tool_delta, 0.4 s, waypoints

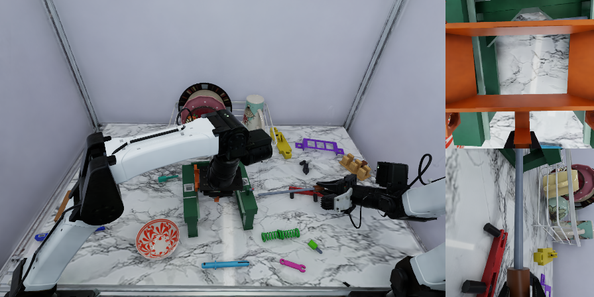R 314 569 492, -71 41 58, -9 -86 50, 18. L -8 510 418, -13 97 22, 99 10 12, 12. Camera 652, 1 64 77, 100 -2 0

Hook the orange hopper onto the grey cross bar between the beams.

R500500500500500500482 L496506515502504498488
